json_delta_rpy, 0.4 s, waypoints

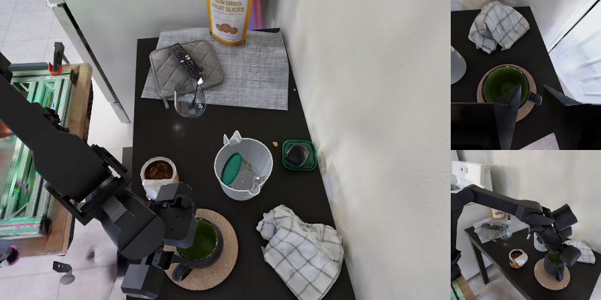R 364 -333 170, 48 -30 -82, -28 -94 18, 29. Camera 432 -410 714, 3 45 -89, 100 -7 0

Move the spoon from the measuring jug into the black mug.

{"arm": {"position": {"x": 73.7, "y": 91.6, "z": 6.6}, "rotation": {"roll": 6.1, "pitch": -7.3, "yaw": -17.3}, "grip": 0.56}}
